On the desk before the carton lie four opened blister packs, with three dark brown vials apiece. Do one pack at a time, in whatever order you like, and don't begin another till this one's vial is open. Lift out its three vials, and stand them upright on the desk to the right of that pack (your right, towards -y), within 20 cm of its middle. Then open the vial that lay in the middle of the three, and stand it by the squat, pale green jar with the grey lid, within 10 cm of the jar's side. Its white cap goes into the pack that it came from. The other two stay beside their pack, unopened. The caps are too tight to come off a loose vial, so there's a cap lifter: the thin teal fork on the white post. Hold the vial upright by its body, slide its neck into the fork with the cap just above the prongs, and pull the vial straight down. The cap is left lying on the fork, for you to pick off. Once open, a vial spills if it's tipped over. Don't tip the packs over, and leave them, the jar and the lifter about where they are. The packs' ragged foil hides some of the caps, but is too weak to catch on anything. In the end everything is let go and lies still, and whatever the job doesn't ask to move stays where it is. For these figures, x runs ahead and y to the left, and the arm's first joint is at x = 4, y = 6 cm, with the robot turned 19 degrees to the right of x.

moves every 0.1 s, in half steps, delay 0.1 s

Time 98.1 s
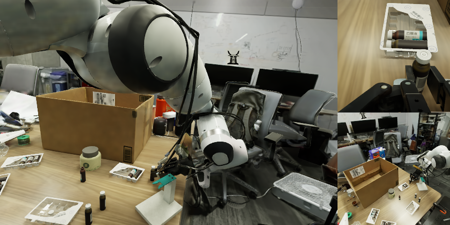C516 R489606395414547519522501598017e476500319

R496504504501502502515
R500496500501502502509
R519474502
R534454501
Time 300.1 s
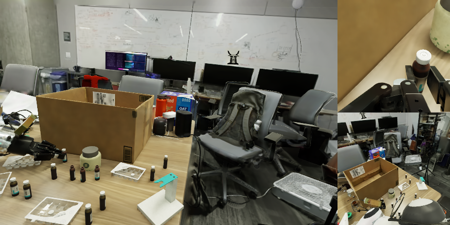C516 R391606414579545541546500411017e349496301

R488514499
R488514499
R488514499
R488514499
R490510498497500504515
R493508499497500504515
R497504499497500504515
R498496501500500504509
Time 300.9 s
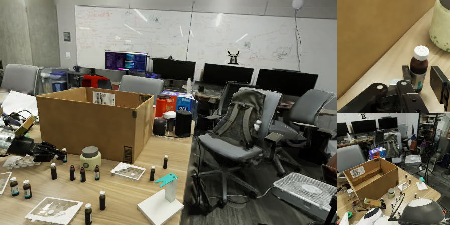C516 R391607413579545541546500411027e349497301

R480472496
R461452488
R452442484503506510500
R447436479507510514500
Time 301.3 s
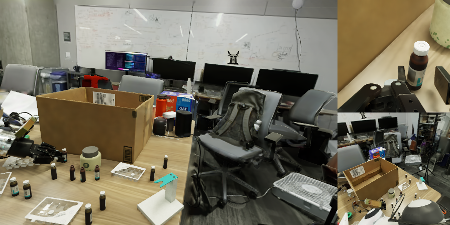C516 R390608413579546541547500411032e349497301

R455440478513518525500
R468450476518526536500
R475460472521530541500
R478468473521532547500
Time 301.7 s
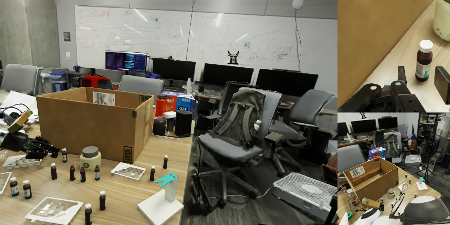C516 R384604413576550541542510410032e349492300

R477474476522532549500
R476474479523532551500
R474476479523532551500
R472476480523532551500
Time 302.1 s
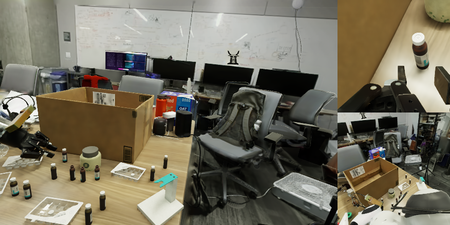C516 R382603412570561538526528408032e350486300

R470476479523532551489
R467476479521532552489
R467478479521532552491
R466478477521532550500
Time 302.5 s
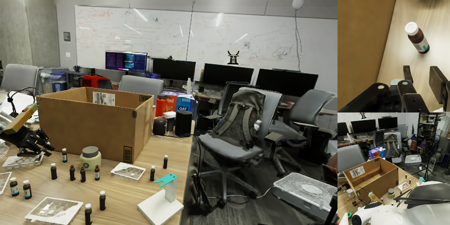C516 R378603412561570538507543410021e352481300

R466480477521532550500
R463482476521532552500
R463484476521530552500
R463484476521530552500
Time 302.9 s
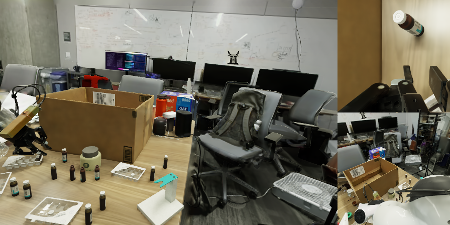C516 R374603412550577540485553416021e354477300

R466482477521530550500
R467482479521532550500
R468482480521532550500
R469482482521530550500
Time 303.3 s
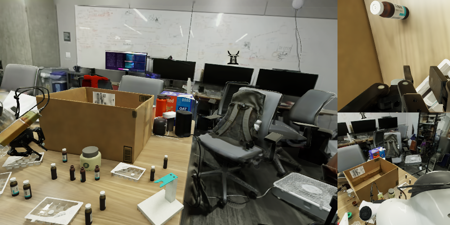C516 R370604411537582544463557426021e355474300

R471482483521530550500
R474482484521530550500
R477482485521530550500
R479480486521530547500
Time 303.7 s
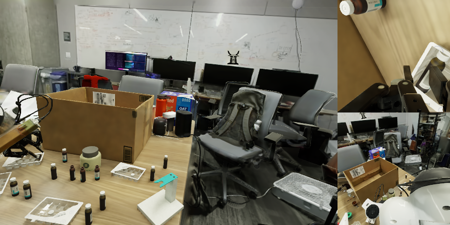C516 R366605410525583550442554439021e356474302

R482480487521530547500
R485480487521530547500
R490478489515522535500
R498476492508516521500
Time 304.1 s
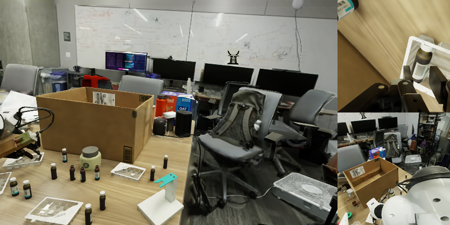C516 R363607409513582556424545453021e358474305

R500472496505510511500
R498470496504508507500
R497472495503506505500
R499472494502504504500
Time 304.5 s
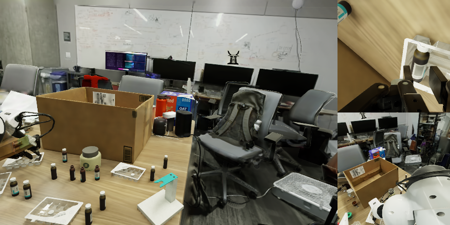C516 R363607409511581558420542457021e359474306

R499476494
R500480491
R501488493
R502494495
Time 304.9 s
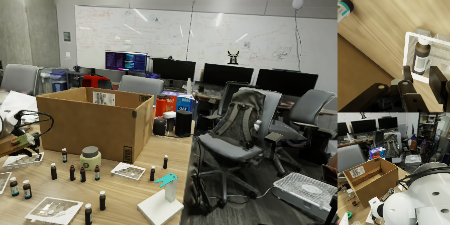C516 R362604409510581558418540459021e359472305

hold
hold
R502504504
R502502504
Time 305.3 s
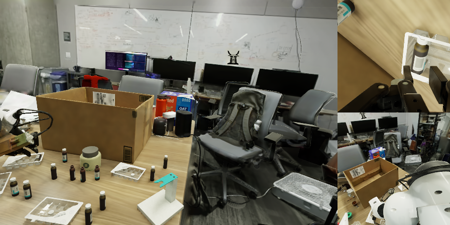C516 R362603408510581558419540458021e359471304

R502502504
R502502504
R502502504
R502502504
R500502504
R500504504
R499504503
R499504503
R499504503
R499502503
R497502504
hold
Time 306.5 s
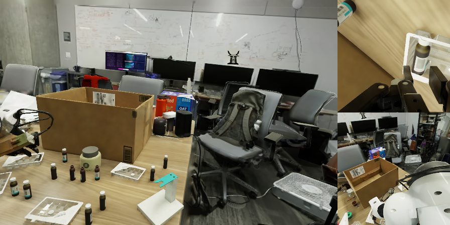C516 R363603408511581558419541458021e359471304

hold
hold
hold
hold
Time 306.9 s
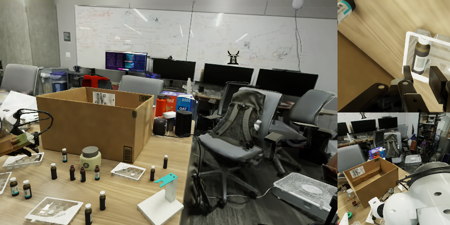C516 R362604408511581558419541458021e359472305

R501514506
R501526511
R500532513
R500534513
R499534512
R498526510500504504500
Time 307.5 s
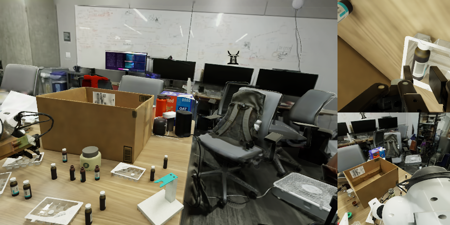C516 R363607409512580558420543457021e358475305

R497518508501504506500
R496512506499504507500
R497508504499502507500
R496506502498502505500
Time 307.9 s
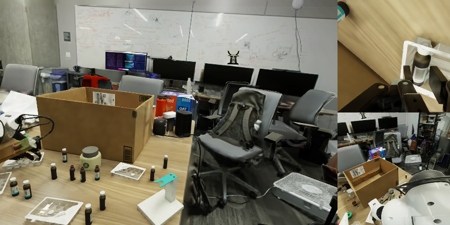C516 R363609410512580559420543458021e357477306

R498506501498502505500
R498504501
R497502499
hold
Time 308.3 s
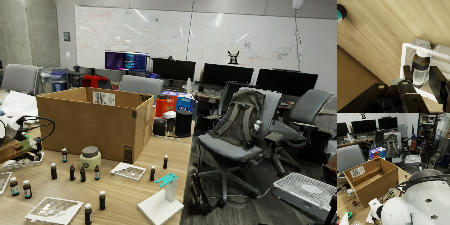C516 R363610411512581558419541459021e358478307

R496502500
R496506500
R497508499
R497512499
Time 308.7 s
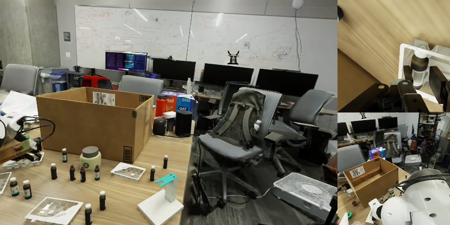C516 R362611411511581558418540459021e358478308

R500514500
R498516501
R501514502
R502512504
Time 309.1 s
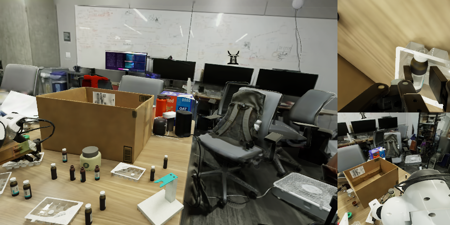C516 R362612410511581557418540459021e358478308

R502508504
R502508504
R501508502
R501508502
R503508501
R503508501
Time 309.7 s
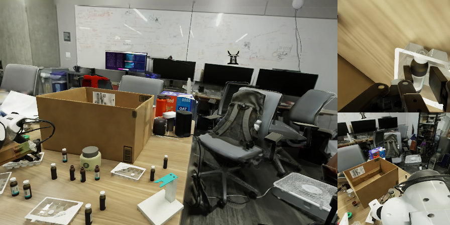C516 R362612411511581558418540459021e358479308

R504508498
R504508498
R504508498
R504508498
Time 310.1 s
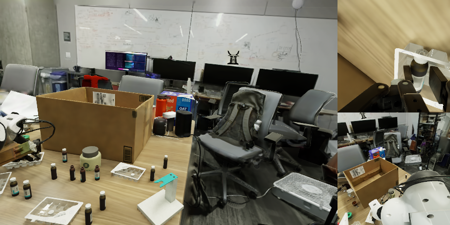C516 R362612411510581558418540459021e358479308

R504508498499500498478
R504508498499500498478
R504508498499500498481
R505508497499500498482
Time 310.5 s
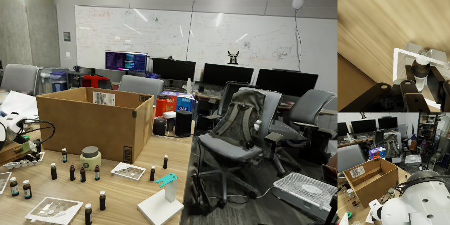C516 R362612411510580558418540459017e358479308

R504488482499500498482
R506468468499500498482
R506450468
R507434470
R506422472491496491490
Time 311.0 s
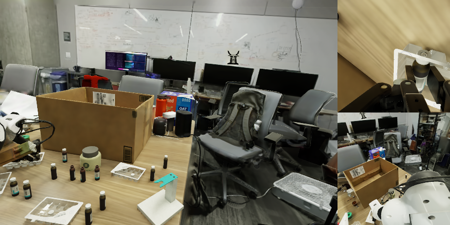C516 R362611410511580559419541459017e358478307

R509418473485492483490
R513424469475488472490
R518432464467482465490
R521440458462480461490
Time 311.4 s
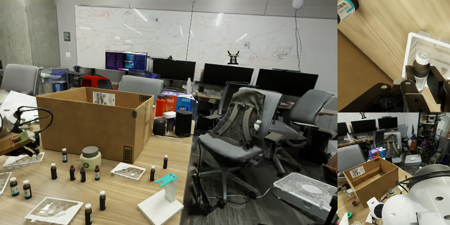C516 R363604409516582555423545454017e358472303

R525448456462478459490
R526452458462476459490
R525456461462476459490
R527462460462476459490
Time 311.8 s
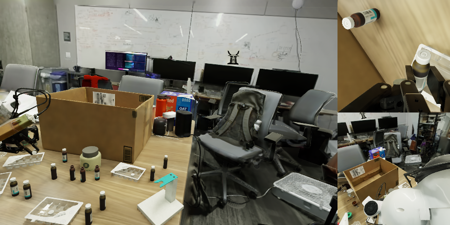C516 R367599405528586542438550439017e359465299

R528464462462476459490
R528466462462476459490
R528468462462476459490
R529470463462476459490
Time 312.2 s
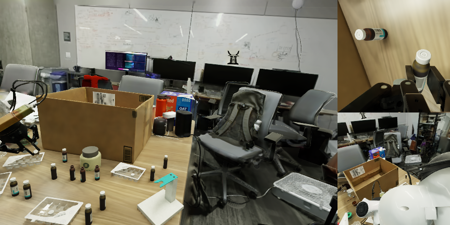C516 R371597400542586530456548425017e359464297

R527474464461476457490
R528480466462476456490
R524486468462476456490
R523494470462476456490
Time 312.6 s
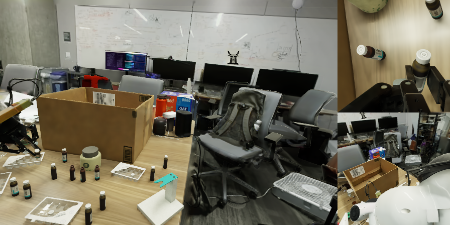C516 R376595396557580520474541413017e359465297

R524498472462476456490
R521500476462476456490
R522502478462476456490
R520504481462478456490
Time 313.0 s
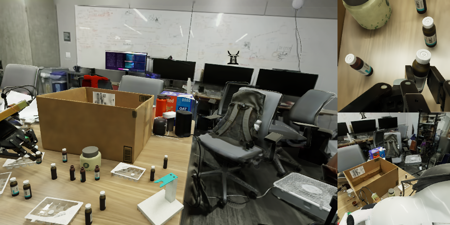C516 R380597391571569514491528405017e355470298

R517506485461478457490
R514510488461478457490
R512512492462478459490
R508518498471484470490
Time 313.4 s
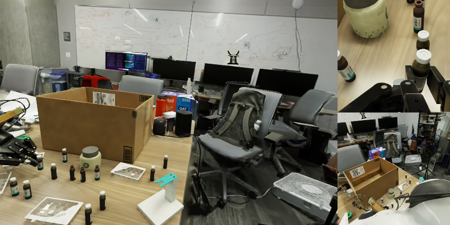C516 R383600388583555512507511401017e352479299

R503520501482492482490
R500510504490496489490
R497502504493500495490
R495496503494500496490
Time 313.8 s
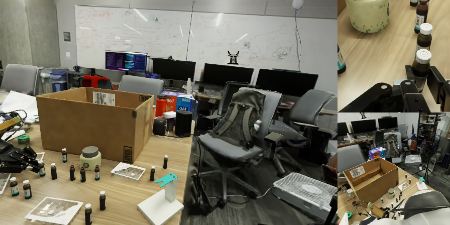C516 R385605388587547513513503401017e350487300

R494494501495502498490
R493496499495502498490
R495500498493502499490
R494504496494500501490
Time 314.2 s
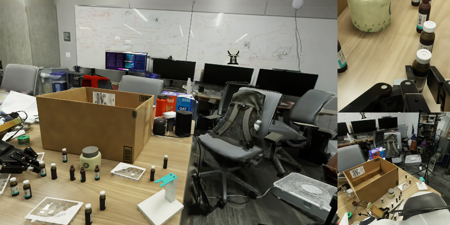C516 R385606388588546512512503401017e350489301

R494508496
R494512496
R494512496
R493512495
R493512495
R493512495
R493512495
R493512495
R493512495
R493512495
R496508496495502503515
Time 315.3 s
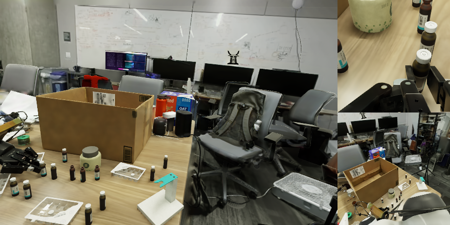C516 R385606389588546513513503401017e350490301

R496506497495502503515
R497504499495502503515
R498496501495500503509
R480476501
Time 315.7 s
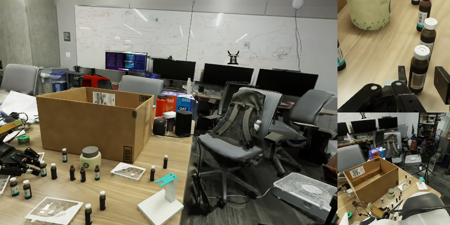C516 R385608388588546512512502401032e350490302

R461462497
R452440497496498504500
R453420495496496504500
R469390509491488509500
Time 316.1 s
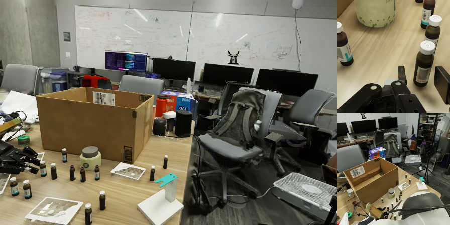C516 R382606390587547513513503401032e350489302

R489368523489480514500
R511384544487474522505
R525412555485470528505
R527444536486476525500
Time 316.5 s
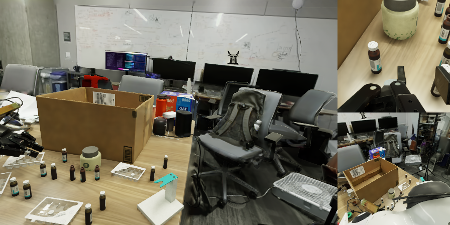C516 R379593398583552521524502403035e353479301

R526492529487478522500
R520524526487478520500
R513540527487476518500
R507530514489482514500
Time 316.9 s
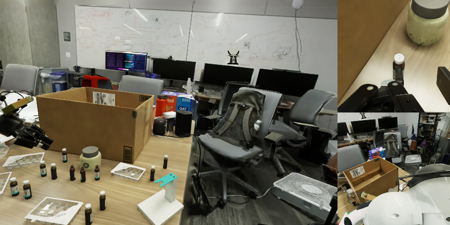C516 R383592407574561528534502406037e358472304

R503530510492486511500
R498528505493488508500
R496528502493490508500
R496526502494490505500
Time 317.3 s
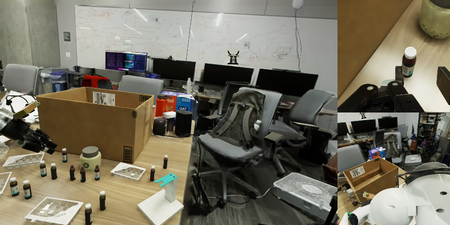C516 R384598409569566531540502408037e360474307

R498520501494492505500
R497514504496492504500
R497510504496492504500
R496508504496492504500
